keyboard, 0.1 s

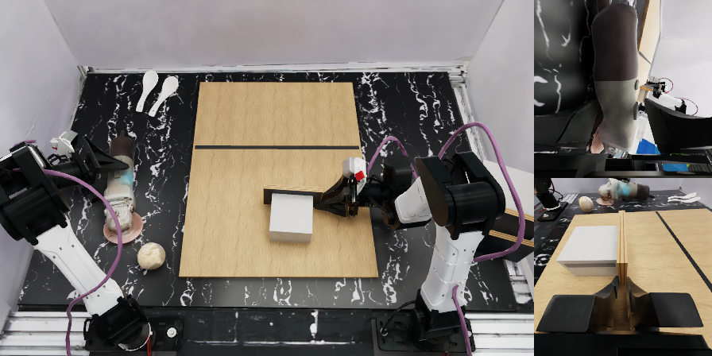R 130 920 488, -99 12 9, 9 1 100, 13. L -364 904 548, 72 45 53, 42 -89 18, 89. Camera 953, 0 86 51, 100 0 0

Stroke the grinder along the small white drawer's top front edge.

R> x13 L> f1 k2 e2 j4
